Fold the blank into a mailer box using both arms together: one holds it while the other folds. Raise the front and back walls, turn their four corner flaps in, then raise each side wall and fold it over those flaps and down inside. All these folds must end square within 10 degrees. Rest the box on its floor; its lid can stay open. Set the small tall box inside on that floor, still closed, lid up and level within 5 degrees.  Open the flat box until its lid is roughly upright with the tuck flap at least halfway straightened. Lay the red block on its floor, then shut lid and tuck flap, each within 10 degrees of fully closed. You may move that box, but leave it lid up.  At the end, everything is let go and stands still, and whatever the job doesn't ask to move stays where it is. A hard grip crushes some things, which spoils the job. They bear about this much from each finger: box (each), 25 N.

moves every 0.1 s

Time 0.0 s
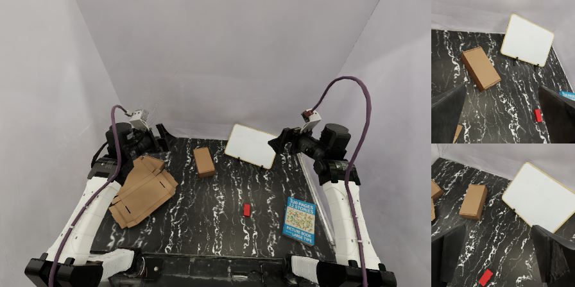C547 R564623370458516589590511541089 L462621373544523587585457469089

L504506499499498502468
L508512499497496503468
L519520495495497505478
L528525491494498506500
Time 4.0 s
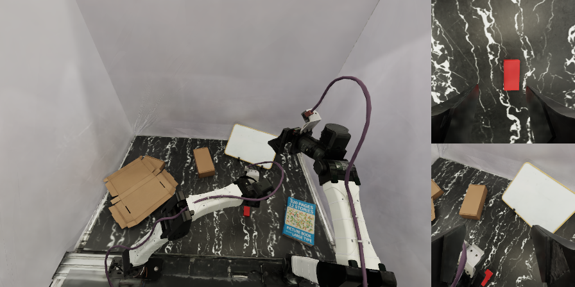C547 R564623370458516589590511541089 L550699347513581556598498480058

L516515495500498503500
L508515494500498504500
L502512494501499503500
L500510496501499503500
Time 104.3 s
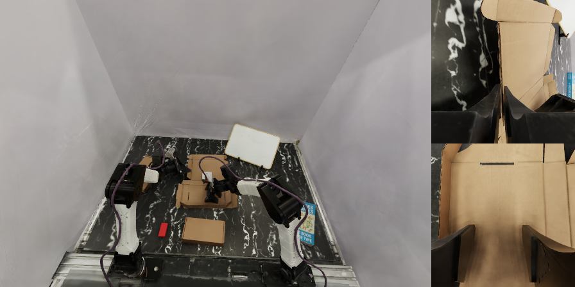C547 R494721358411546503502497600064 L472708399571537560559423478002

R504510498498501497500 L506454476530514497500
R504510498498501497500 L507454474530514498500
R504509498498501497500 L507459471530513499500
R504509498498501497500 L507464469530511500500
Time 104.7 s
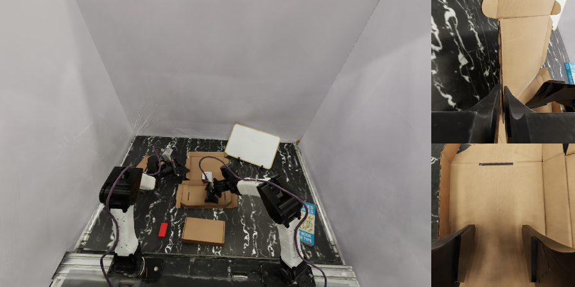C547 R494721358411546503502497600064 L472700392575522562556430456002

R504509498498501497500 L506469468530509501500
R504509498498501497500 L505472467529508501500
R504509498498501497500 L504477468526507502500
R504509498498501497500 L504481469524507502500
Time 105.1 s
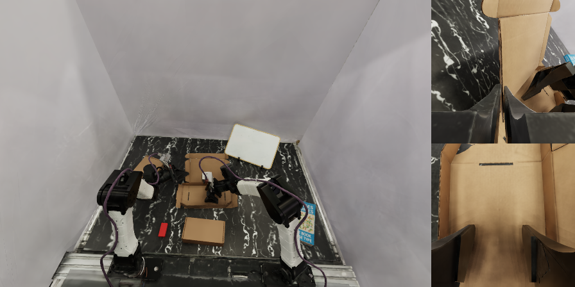C547 R494721358411546503502497600064 L472696382578508563555441440002

R504509498498501497500 L504486475517506501500
R504509498498501497500 L503489481511504500500
R504509498498501497500 L502492490501502498500
R504510498499501497500 L502495495493501497500
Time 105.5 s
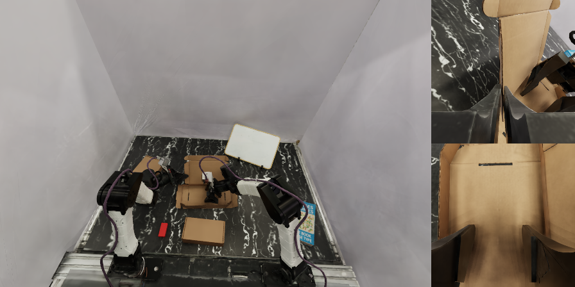C547 R494721357411545502501497600064 L472695379578504563555447436002

R504510498499501497500 L502496500486500495500
R504510499499501497500 L502497503482499494500
R505510499499502497500 L503496504482498493500
R504510499499502497500 L503495504483498493500
